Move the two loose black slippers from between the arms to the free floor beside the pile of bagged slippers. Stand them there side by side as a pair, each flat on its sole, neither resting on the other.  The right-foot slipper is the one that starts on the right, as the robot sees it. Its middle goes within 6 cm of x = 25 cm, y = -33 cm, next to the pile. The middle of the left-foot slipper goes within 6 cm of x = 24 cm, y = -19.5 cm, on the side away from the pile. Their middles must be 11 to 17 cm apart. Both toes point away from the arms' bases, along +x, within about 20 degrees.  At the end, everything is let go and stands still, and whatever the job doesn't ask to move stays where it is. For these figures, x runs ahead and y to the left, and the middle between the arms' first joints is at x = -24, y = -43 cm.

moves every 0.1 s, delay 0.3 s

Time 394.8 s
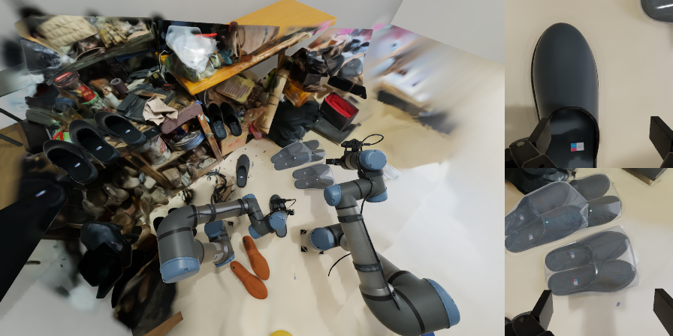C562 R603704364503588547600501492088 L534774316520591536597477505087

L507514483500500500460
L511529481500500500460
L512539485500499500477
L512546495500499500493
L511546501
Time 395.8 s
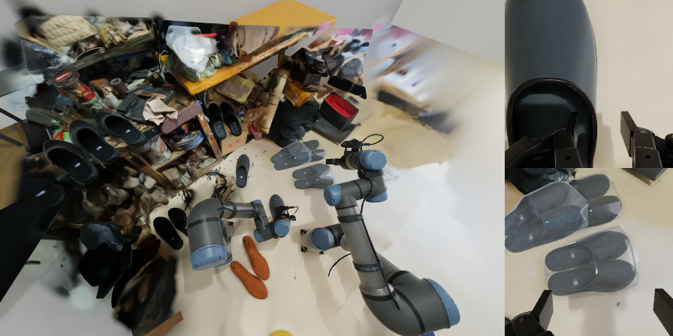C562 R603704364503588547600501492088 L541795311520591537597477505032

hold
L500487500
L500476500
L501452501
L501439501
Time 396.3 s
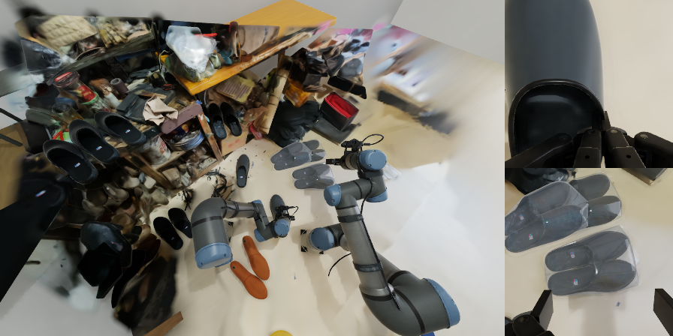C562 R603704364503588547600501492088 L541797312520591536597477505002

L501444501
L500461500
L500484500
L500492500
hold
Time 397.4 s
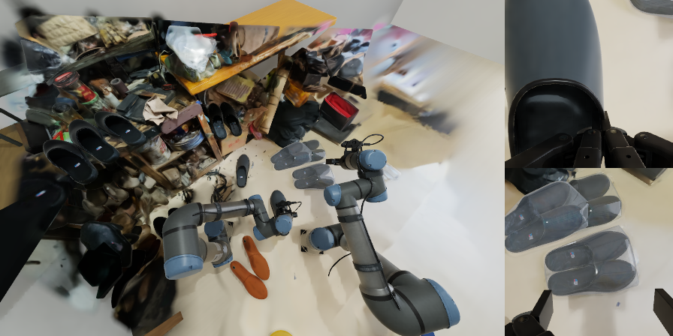C562 R603704364503588547600501492088 L540774313520591536597477505002

L470500570500506499498
L469500571500506499498
L470500571500507499498
L470500572500507499498
L470500572500507499498
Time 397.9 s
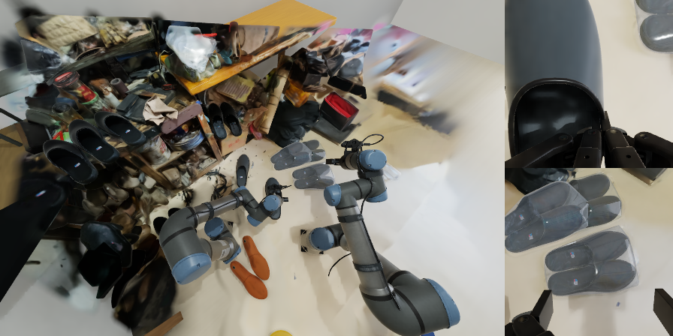C562 R603704364503588547600501492088 L529773339524591534597476496002

L469500572500506499498
L469499572500507499498
L469504571500507499498
L470509571500507499498
L475528558500506500498
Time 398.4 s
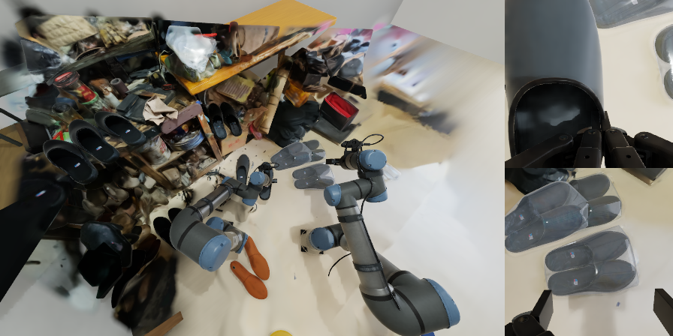C562 R603704364503588547600501492088 L516773371529591531596474486002

L480542548500505500498
L489551526
L493548514
L499535502
L499525501
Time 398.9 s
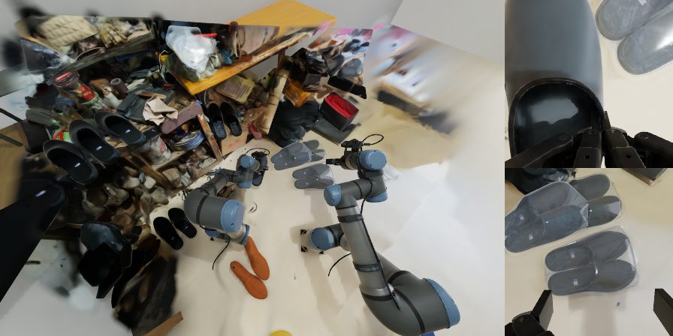C562 R603704364503588547600501492088 L504784398532590528594474477002

L500511500500500500538
L500506500500500500538
L500501500500500500536
L500501499500500500522
L500501499500500500509
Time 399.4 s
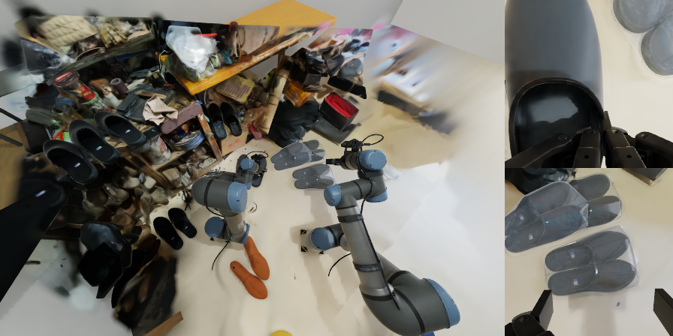C562 R603704364503588547600501492088 L503796400532590528594474477003

hold
hold
L498492499
L495483498
L489460497500500500540
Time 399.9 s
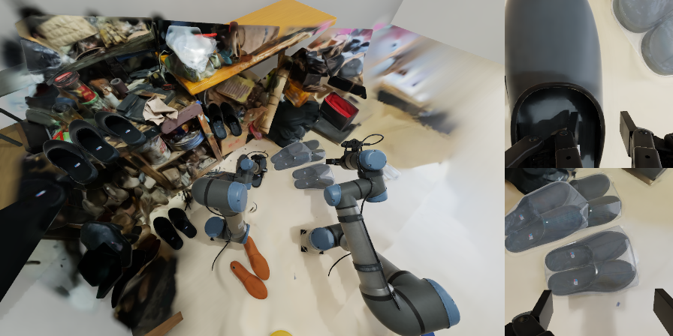C562 R603704364503588547600501492088 L503796400532590529594474477039

L485444496500500500540
L483434495500500500540
L484439495500500500532
L488455497501500499518
L492469499501500499505
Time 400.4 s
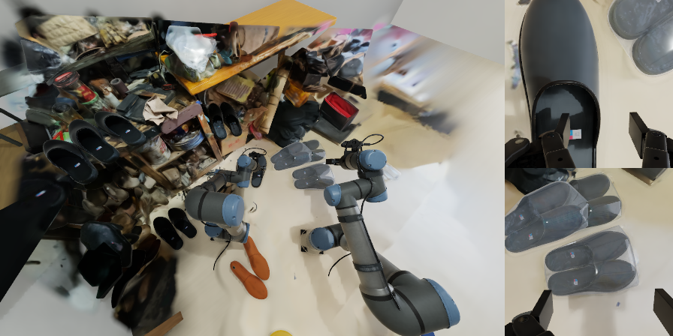C562 R603704364503588547600501492088 L500782398532591528594474477062

L497487499
L499493500
hold
hold
hold
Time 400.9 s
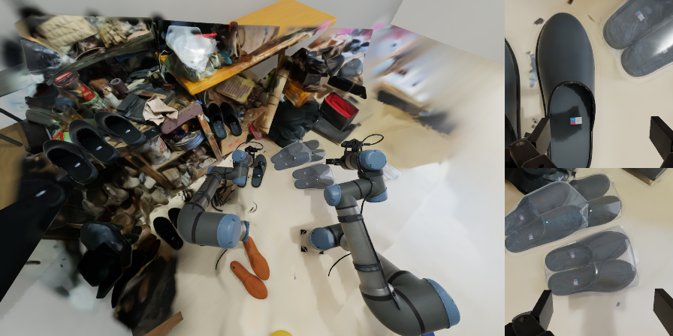C562 R603704364503588547600501492088 L495766397533590528594473477087

hold
hold
hold
hold
hold
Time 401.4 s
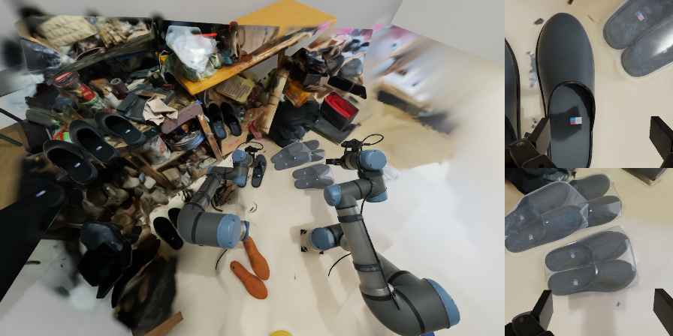C562 R603704364503588547600501492088 L495766397533590528594473477087

hold
hold
hold
hold
hold
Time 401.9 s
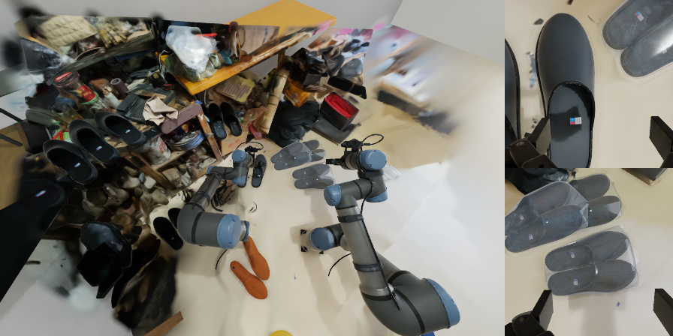C562 R603704364503588547600501492088 L495766397533590528594473477087

done
